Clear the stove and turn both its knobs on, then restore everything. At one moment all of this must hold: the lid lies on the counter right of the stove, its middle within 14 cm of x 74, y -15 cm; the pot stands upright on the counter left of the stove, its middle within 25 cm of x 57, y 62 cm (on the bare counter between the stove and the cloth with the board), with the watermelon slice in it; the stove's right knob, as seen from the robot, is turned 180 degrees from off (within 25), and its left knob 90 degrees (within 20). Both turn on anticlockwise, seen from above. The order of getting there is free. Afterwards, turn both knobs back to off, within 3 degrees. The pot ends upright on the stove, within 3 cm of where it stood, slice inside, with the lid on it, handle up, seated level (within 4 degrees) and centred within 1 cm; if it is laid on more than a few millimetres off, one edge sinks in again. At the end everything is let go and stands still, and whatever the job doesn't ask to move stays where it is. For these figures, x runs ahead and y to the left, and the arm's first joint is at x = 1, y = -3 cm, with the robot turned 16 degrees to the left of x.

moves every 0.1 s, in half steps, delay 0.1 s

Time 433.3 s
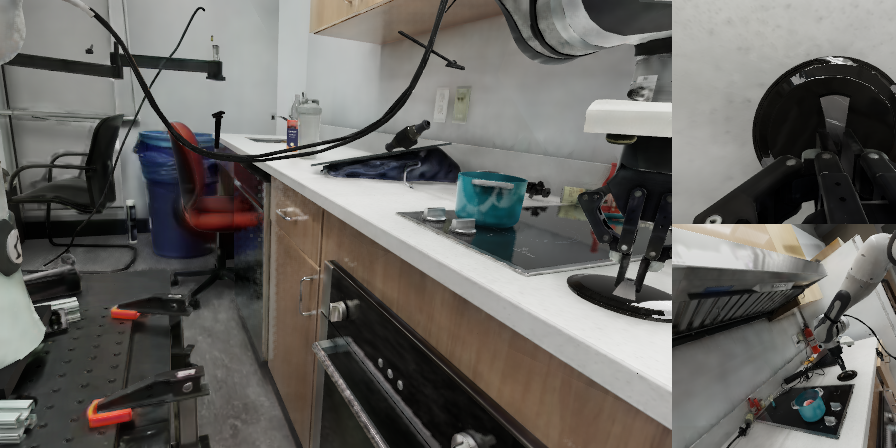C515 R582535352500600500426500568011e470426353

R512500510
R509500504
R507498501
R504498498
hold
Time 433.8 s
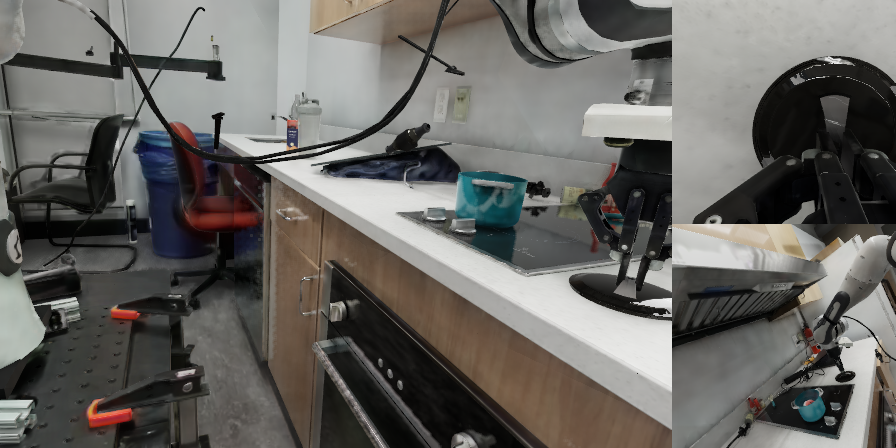C515 R584535354501600500427501568011e470427353

hold
hold
R499500498501500502514
R499500498501500502514
R497500499501500502514
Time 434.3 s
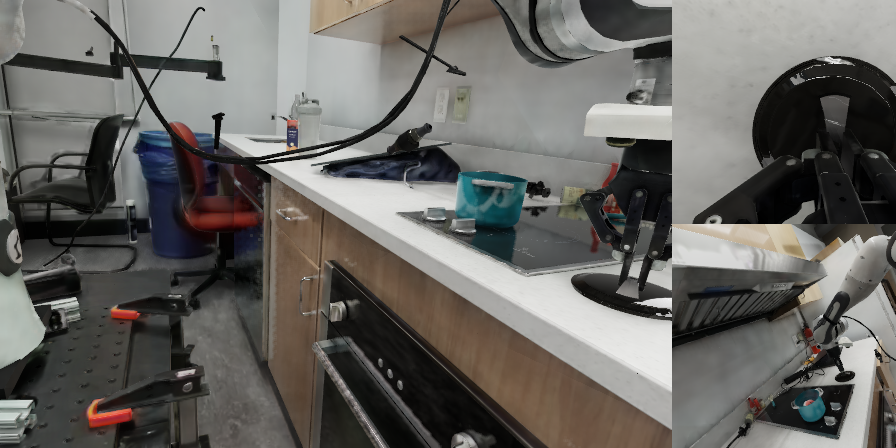C515 R584535354501600500427501568020e471427353

R497500499501500502505
R496500500
R496500502
R496500502
R496500502
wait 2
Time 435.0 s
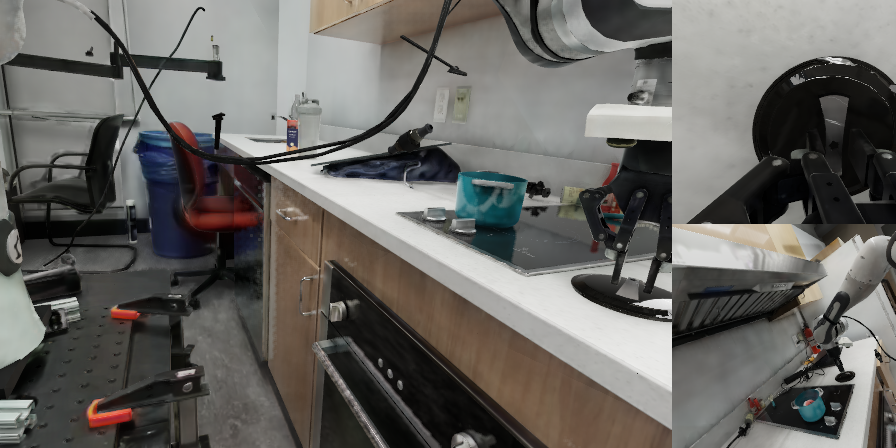C515 R584536354501600500427500568025e471427353

hold
R500480500500500500513
R499460498500500500513
R499420498500500500510
R496386497
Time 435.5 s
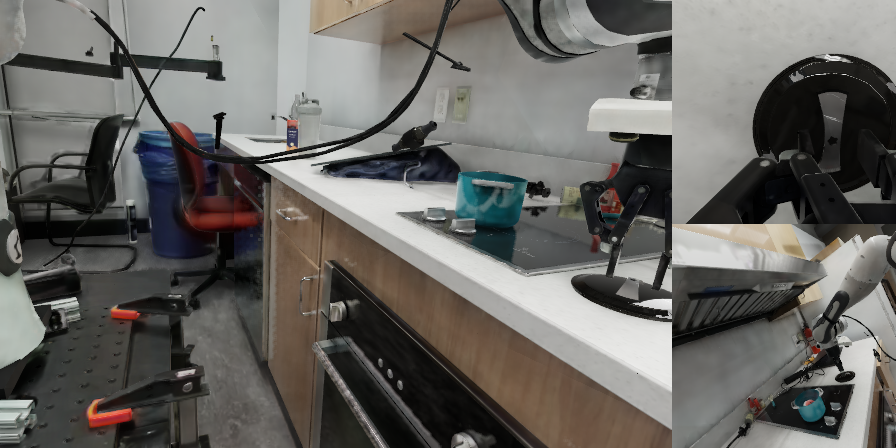C515 R584533354500600501427500568038e470426353

R489360510
R483346523
R473378548
R467418570
R463454583494502501500
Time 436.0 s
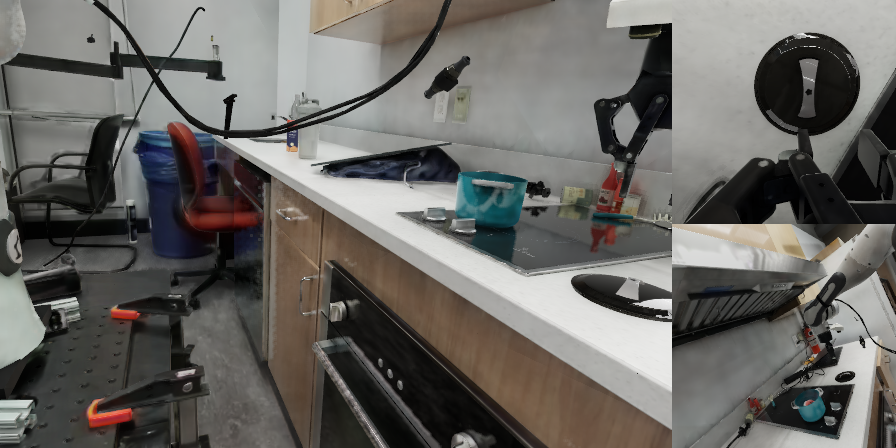C515 R584509360501600503426498568038e466421353

R460482587491502500500
R459494585491502500500
R455498582493500499500
R462498552493500499500
R461496550495502498500
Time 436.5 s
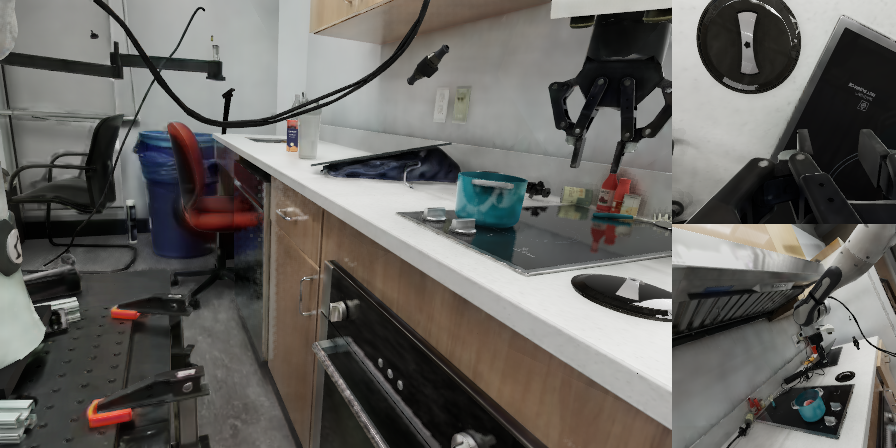C515 R579507380500600503426498567038e463419359

R459494556495502498500
R457494568495502498500
R462494552494502497500
R459496556494502497500
R458496558494502497500
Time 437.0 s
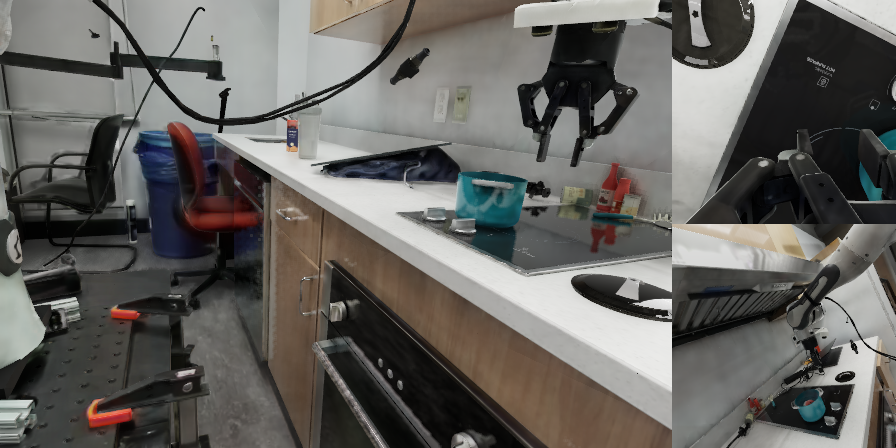C515 R576507392499600503426497568038e461419362

R457496568494502497500
R465496550494502497500
R465496553494502497500
R465496557494502497500
R463496567494502497500
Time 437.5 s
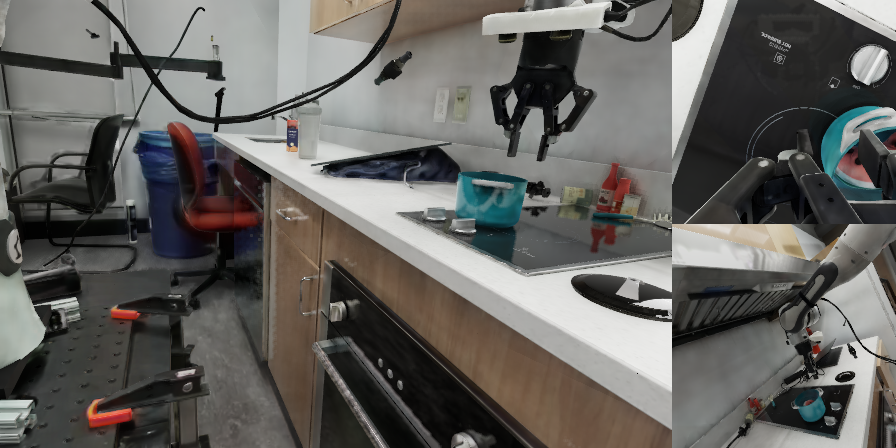C515 R571507406498600503427497568038e460418366

R470496550494500497500
R470496554493500495500
R473496560493502495500
R471496570494502497500
R479496554495502496500
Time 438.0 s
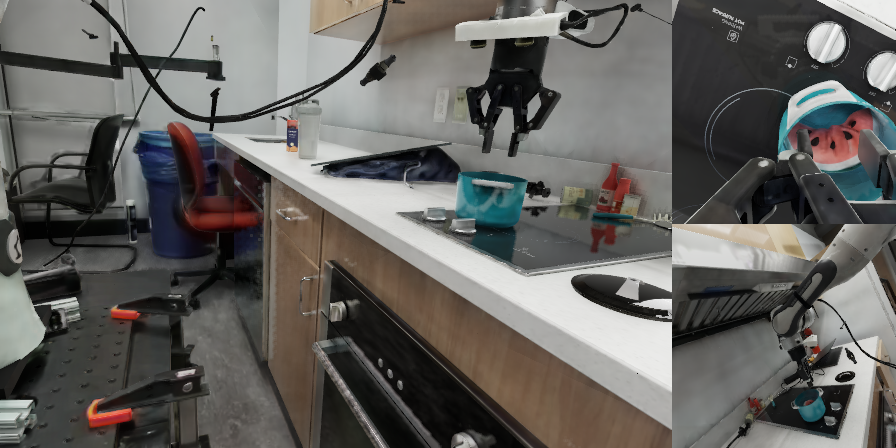C515 R565507420498600503426497568038e458419370

R482496552495500496500
R488498545493502495500
R491500543493502495500
R492502540494502497500
R494504535494500497500
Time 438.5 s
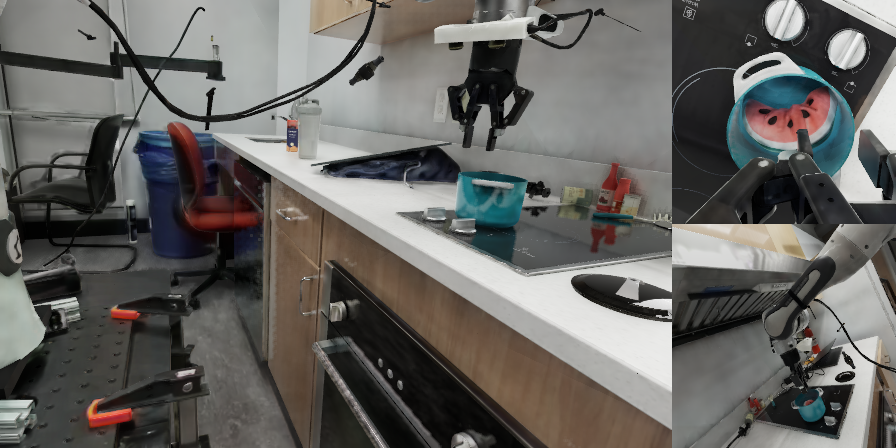C515 R562506429499600503427497568038e457419372

R498504522494500497500
R501502515494502497500
R500502513494502497500
R500500513494502497500
R497502515494500497500
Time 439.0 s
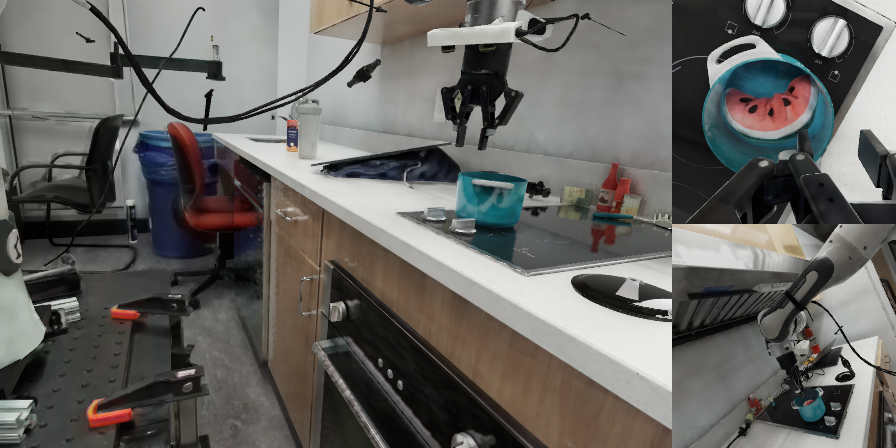C515 R561506433499600503427497568038e458420374

R498502517492500498500
R497502515492502498500
R501502511494502497500
R503502505494502497500
R504502500494500497500
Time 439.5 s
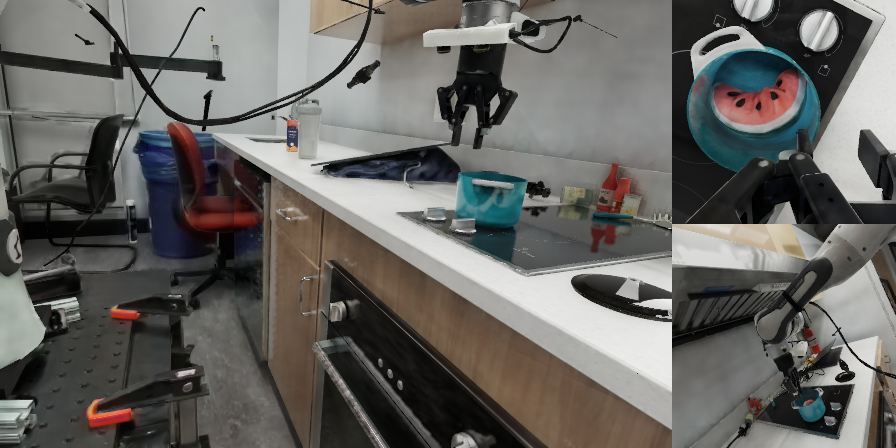C515 R560506436499600503427497568038e458421375

R504502498494500497500
R503502496494500497500
R503502496494500497500
R501502497494502497500
hold
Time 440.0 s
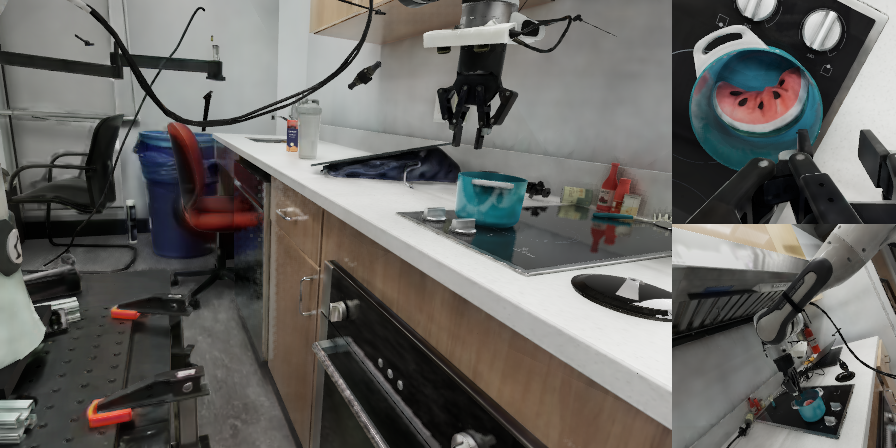C515 R561506436500600501427499568038e458421375

hold
hold
hold
hold
hold
